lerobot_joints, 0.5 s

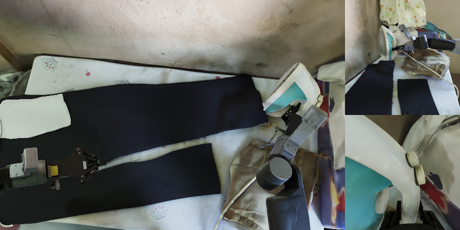R joints -6 13 -9 -106 29 21 -46, 503 -322 84, 82 -43 -38, -49 -87 -6, 28. L joints 24 101 34 -106 -66 -47 -40, 277 222 146, 30 -92 -27, -95 -31 1, 0. Camera 171 29 948, 30 3 -95, 11 -99 0
{"right_j1.pos": -6.3, "right_j2.pos": 13.4, "right_j3.pos": -9.2, "right_j4.pos": -106.1, "right_j5.pos": 28.9, "right_j6.pos": 21.2, "right_j7.pos": -46.3, "right_grip.pos": 40, "left_j1.pos": 23.6, "left_j2.pos": 100.9, "left_j3.pos": 33.5, "left_j4.pos": -106.3, "left_j5.pos": -65.9, "left_j6.pos": -46.8, "left_j7.pos": -40.2, "left_grip.pos": 0}

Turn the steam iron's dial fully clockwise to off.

{"right_j1.pos": -6.4, "right_j2.pos": 10.2, "right_j3.pos": -5.2, "right_j4.pos": -99.5, "right_j5.pos": 32.5, "right_j6.pos": 7.6, "right_j7.pos": -41.2, "right_grip.pos": 0, "left_j1.pos": 23.1, "left_j2.pos": 100.8, "left_j3.pos": 33.8, "left_j4.pos": -106.3, "left_j5.pos": -65.8, "left_j6.pos": -46.7, "left_j7.pos": -40.3, "left_grip.pos": 0}
